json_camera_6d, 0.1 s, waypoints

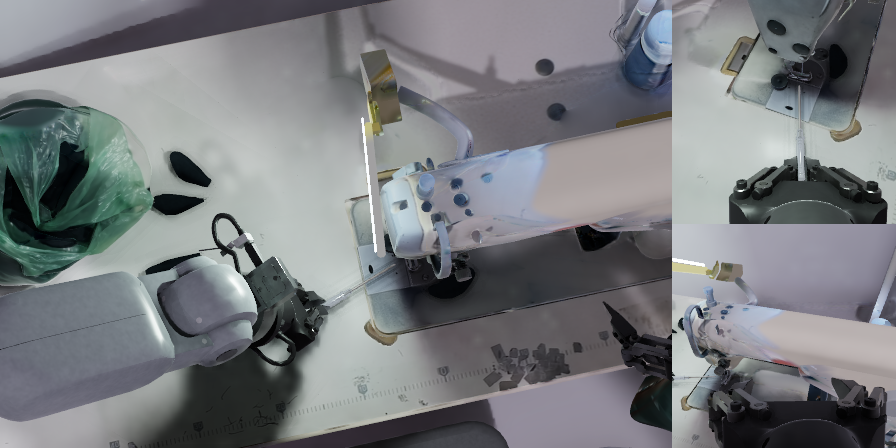R 311 63 1120, -37 -51 77, 88 -46 12, 89. L -15 98 1329, 40 2 91, 53 81 -25, 9. Camera 1321, 0 -31 -95
{"right": {"position": [0.311, 0.063, 1.120], "rotation": [-0.290, -0.727, -0.622, 0.882, -0.455, 0.121], "gripper": 0.089}, "left": {"position": [-0.015, 0.098, 1.329], "rotation": [0.745, -0.586, -0.319, 0.530, 0.810, -0.250], "gripper": 0.009}}

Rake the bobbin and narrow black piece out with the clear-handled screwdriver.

{"right": {"position": [0.311, 0.063, 1.120], "rotation": [-0.290, -0.727, -0.622, 0.882, -0.455, 0.121], "gripper": 0.089}, "left": {"position": [0.001, 0.118, 1.322], "rotation": [0.698, -0.653, -0.293, 0.604, 0.757, -0.248], "gripper": 0.000}}
